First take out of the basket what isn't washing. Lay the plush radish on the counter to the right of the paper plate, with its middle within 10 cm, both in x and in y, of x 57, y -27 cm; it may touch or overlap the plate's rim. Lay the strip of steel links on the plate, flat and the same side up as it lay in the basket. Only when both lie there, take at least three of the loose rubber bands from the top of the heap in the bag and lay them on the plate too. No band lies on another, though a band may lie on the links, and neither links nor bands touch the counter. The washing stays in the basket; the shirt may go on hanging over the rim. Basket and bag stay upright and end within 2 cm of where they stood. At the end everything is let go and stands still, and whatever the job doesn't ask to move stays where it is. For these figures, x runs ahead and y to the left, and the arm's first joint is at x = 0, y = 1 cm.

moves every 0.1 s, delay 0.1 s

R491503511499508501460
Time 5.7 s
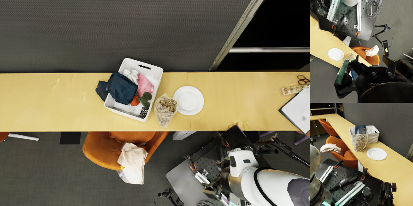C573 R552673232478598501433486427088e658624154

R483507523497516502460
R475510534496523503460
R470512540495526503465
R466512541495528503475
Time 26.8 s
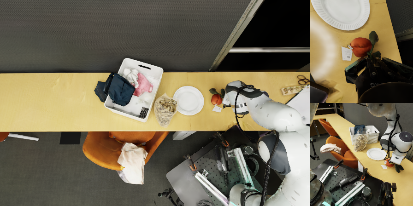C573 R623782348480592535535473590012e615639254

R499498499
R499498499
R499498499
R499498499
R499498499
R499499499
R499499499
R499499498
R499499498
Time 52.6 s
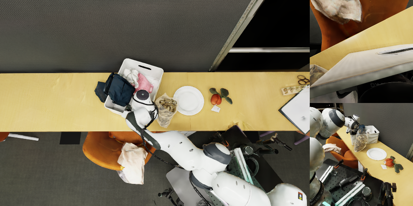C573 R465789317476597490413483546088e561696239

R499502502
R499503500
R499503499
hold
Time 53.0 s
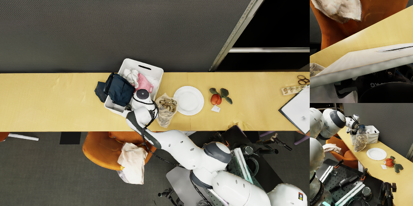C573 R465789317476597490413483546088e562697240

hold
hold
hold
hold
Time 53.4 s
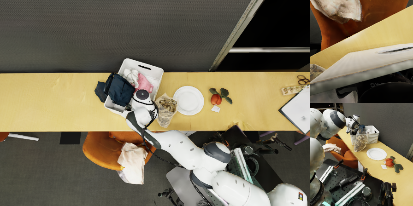C573 R465790317476597490413483546088e562697240

hold
hold
hold
hold
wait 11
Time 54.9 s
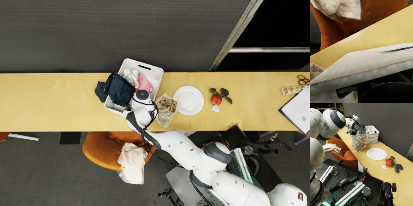C573 R465790318476597491413483546088e561697239

hold
R500500497499500500500
R501501494498500501500
R501503494
R500504494
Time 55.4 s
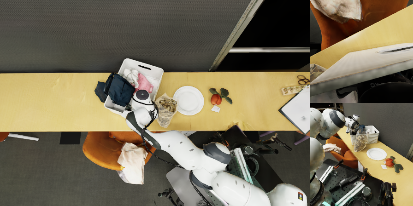C573 R466790317477597491413484547088e561697239

R498505495
R497506496
R497508497498499502500
R497509498498499502500
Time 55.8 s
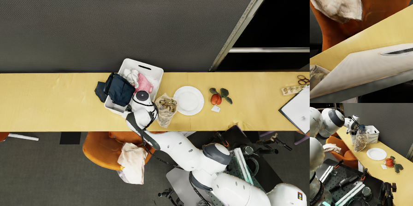C573 R466791316478597491413485547088e560696238

R497509498498499502500
R496508498498499502500
R496507498498499503500
R495506498498499503500e505510506
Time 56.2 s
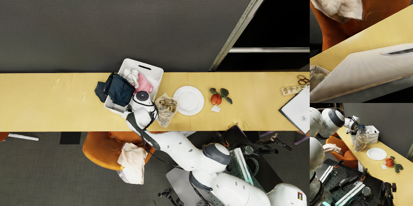C573 R467792316478597491413485547088e560696238

R495506498498499503500
R495506498498499503500
R496505499
R496503499
R497503499
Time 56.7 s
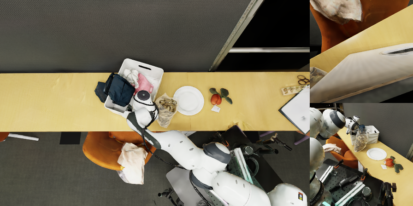C573 R466792316476596489414484549089e561697239

R499503499
R500504499
R502504500
R503503501
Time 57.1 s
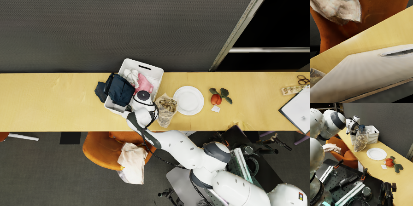C573 R465792316474596489414483548089e562698240

R504503501
R504503501
R504504506505499496500
R504505511510499494500
R504505510509500494500
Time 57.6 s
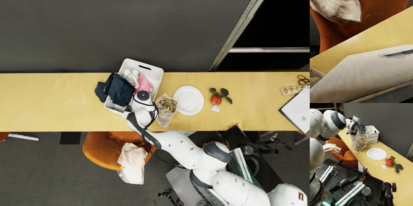C573 R465792316475596489413483547089e562699239

R505505514511501494500
R505505516512501494500
R505505518513501494500
R506506518513500494500
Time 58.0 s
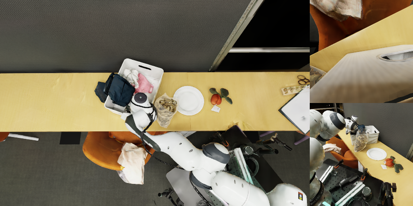C573 R464793317479598495412483545089e561699239

R506506518513500495500
R506506518512500495500
R507506515510500496500e498502496
R507506512507501496500
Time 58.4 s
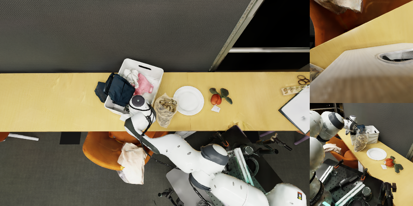C573 R464793320481598503411482542089e560700237

R507506510505501497500
R506505508504502498500
R506505507503502498500
R506505507503502499500
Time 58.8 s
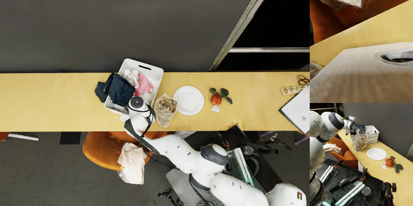C573 R464793321483598506410482540089e560700237

R506505507503502499500
R506505507503502499500
R506505507503502499500
R506505506503502499500
R506497501499500500500
R506489496496499501500e494478495
R505488487489497504500
R505487480483495506500
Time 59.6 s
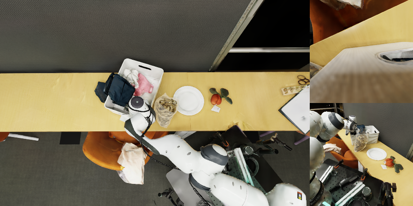C573 R464793321483598506410482540089e560700237

R505487481484496506500
R504488483487497505500
R501489483490497504500
R499490482492498503500
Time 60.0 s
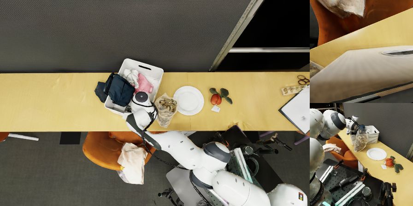C573 R465792318478597494410482539089e562698239

R499492482493499502500
R500492486495499501500
R502491489496500500500
R502492492497500500500
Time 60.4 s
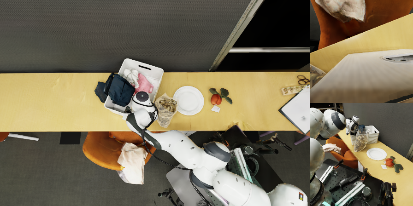C573 R464793315476596489410481538089e562698239

R503493493
R503496494
R503497495
R502498496
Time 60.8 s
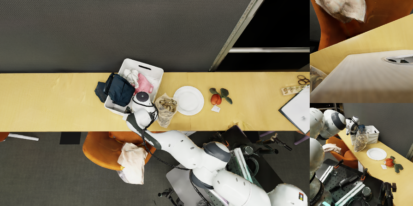C573 R465794314476596488410482538089e561698239

R502500497
R502500497
R501499497
R500497497
R499496497
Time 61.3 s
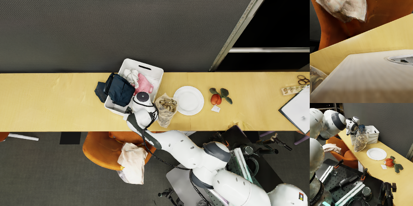C573 R465795314476596488410482539089e562698239

R499495497
R499495497
R499495497
R500496497
R501497497
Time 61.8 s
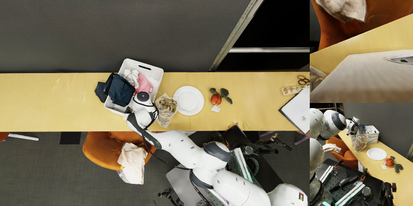C573 R465794314475596487410482539089e562698240

R501497498
R501497498
R501498498
R501498499
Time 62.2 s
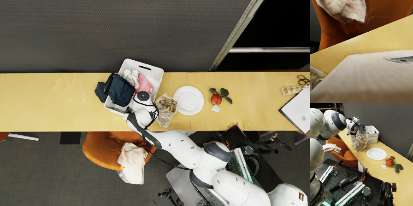C573 R465794314475596487410482539088e562698240

hold
hold
hold
hold
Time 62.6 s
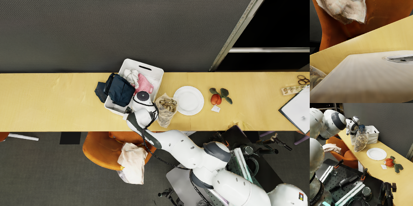C573 R465794313475596486409482538088e562698239

hold
hold
hold
hold
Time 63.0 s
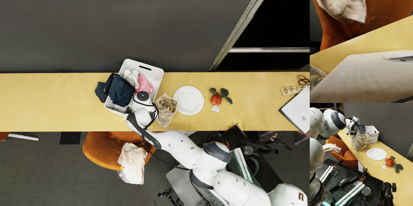C573 R465793313476596486409483539088e561697239

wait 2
R500501504503500499500
R501502507505501497500
R502502511508502496500
R502503515510503495500
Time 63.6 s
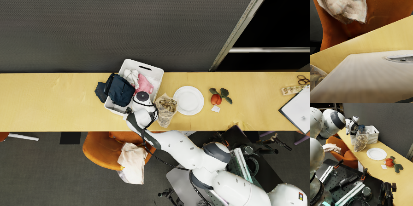C573 R465793313477596487409483538088e561697239

R502503518512503495500
R503504519513503495500e496503494
R503504521513503495500
R504504521512503495500
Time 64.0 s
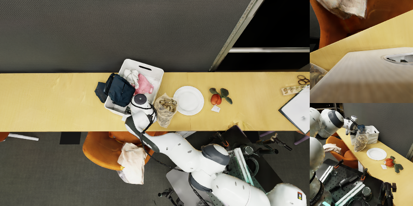C573 R466794316480598496409483539088e559697237

R504503521512503495500
R503503522512503495500
R502505518510502496500
R500506513508501498500
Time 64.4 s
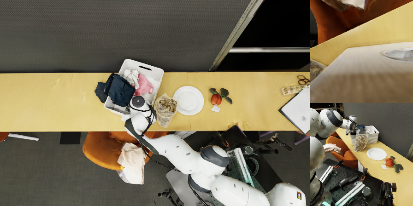C573 R467793320485599504410484541088e559696235

R497499507506501499500
R496492504504501500500
R498480505501509500500
R500470506498517501500
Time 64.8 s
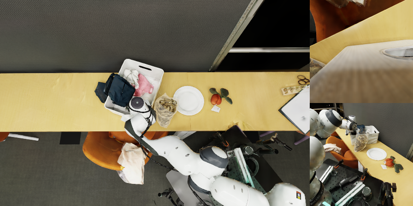C573 R467792322486599508410484541088e558696235

R502472508497523502500
R505480506495525502500
R506490505494527501500
R507498503494527501500
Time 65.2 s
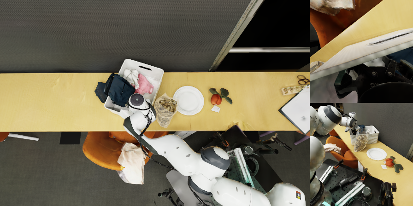C573 R468784324486599509422483560088e558692235

R506501504495528502500e504502506
R505501506495528503500
R506500507495528503500
R505499507494528503500
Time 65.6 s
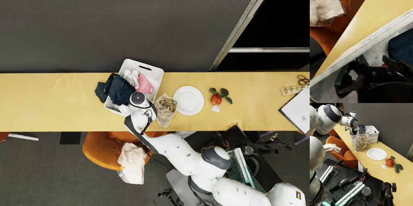C573 R470784325488599508439486578088e558691235

R506499507494528503500
R506500506494528503500
R507501506495528503500
R508502505495528502500
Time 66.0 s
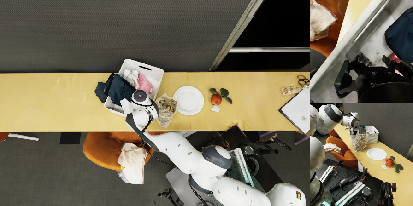C573 R473784328488599507467489594088e559690236

R508502504495528502500
R508502503495528501500
R507503502496528501500
R506503501497528500500
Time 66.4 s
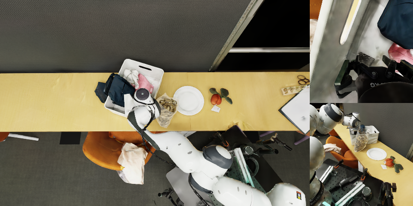C573 R477785329488599507494492600088e559690236

R506504500497528500500
R505505500498528500500
R502504499498520500500
R502505499498520500500
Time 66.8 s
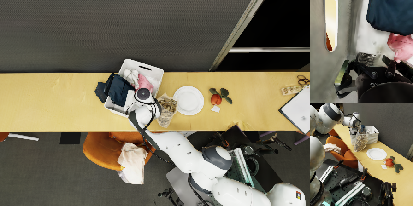C573 R479786330490599508519494598088e558690236

R503505499498522500500
R502505499499517500500
R499505499499510500500
R497505498499505500500
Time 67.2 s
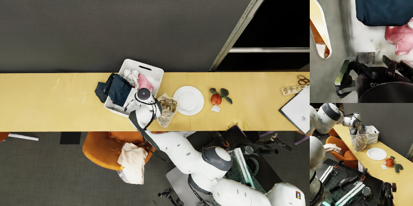C573 R481786331493599508540496592088e558689235

R496504498
R495504499
R495504499
R495503500
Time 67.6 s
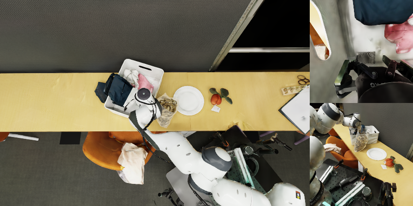C573 R482787330493599507543496590088e558689235

R495503500
R496503501
R498503502
R499502503
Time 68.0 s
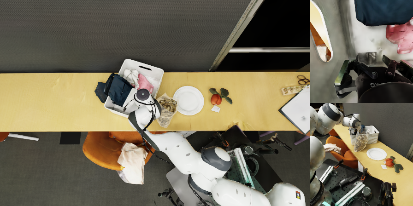C573 R481787330493599507543496590088e558690235

R500500503
R501499503
hold
hold
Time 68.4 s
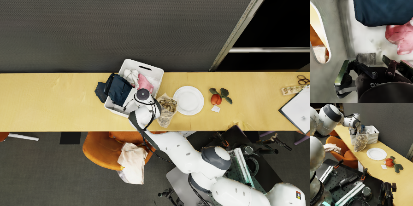C573 R481788331493599508543496590088e559692236

hold
R499500498
R500500498
hold
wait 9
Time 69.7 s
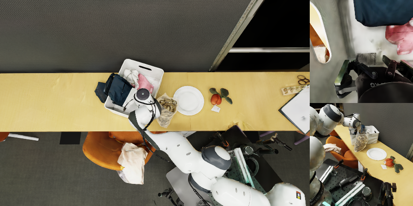C573 R480788330493599507543496590088e559692236

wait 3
R499498500
R499503498499499501500
R499508495497498501500
R499513493495498502500
R500515493495497502500
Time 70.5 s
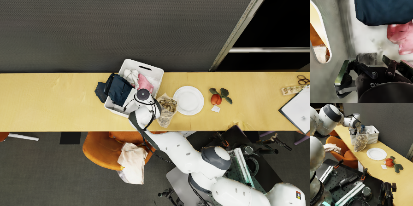C573 R480789329493600506543498590088e559692236

R501513496495497502500
R502512500497498501500
R502511501
R501512502
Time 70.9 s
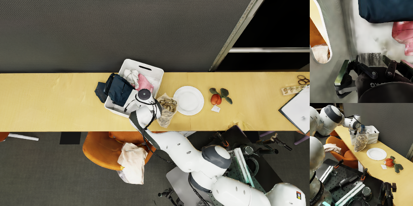C573 R480791327491600502542502591088e559692236

R500513502
R499512503
R499512504
R498512505
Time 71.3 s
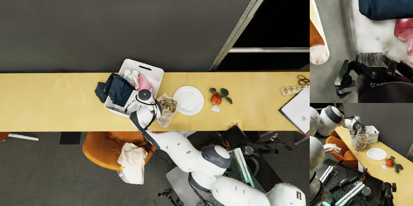C573 R481793327491600502542502591088e559693237

R498510505
R498508505
R497507505
R497506505
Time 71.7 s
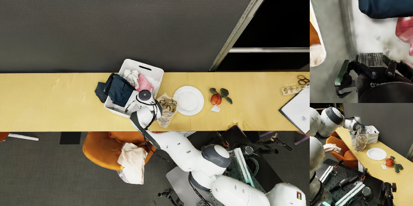C573 R481795327491600501542502591088e559694237

R497505504
R498505504
R497504503
R495501502
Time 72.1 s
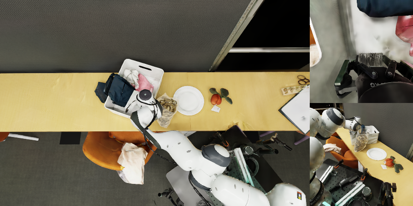C573 R482796327491600501542502591088e560696238

R493498500
R494496499
R496496499
R498497499
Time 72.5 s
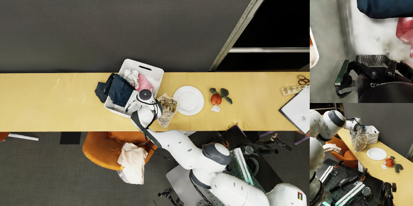C573 R481797328490600501541503591088e561698239

hold
hold
hold
hold
hold
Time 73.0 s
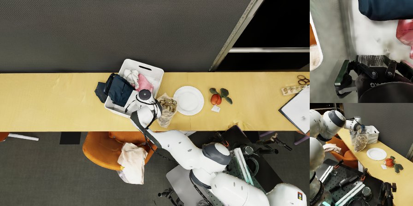C573 R480796328490600501540503591088e561698239

hold
hold
hold
hold
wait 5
